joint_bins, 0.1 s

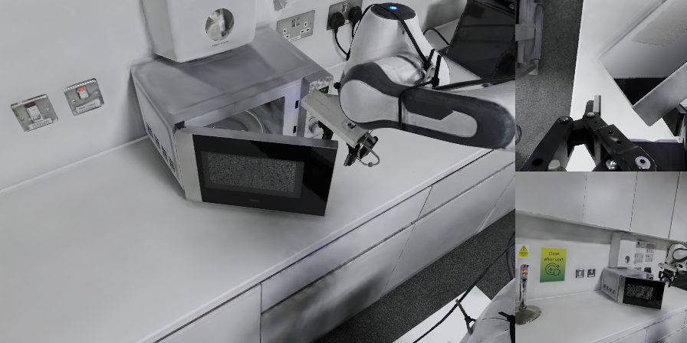R joints 15 -22 -18 -132 -3 117 79, 470 -26 224, 12 4 -99, 98 17 12, 63. Camera -6 468 869, 58 -35 -73, -52 -86 0

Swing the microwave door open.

128 120 131 121 129 129 131 181
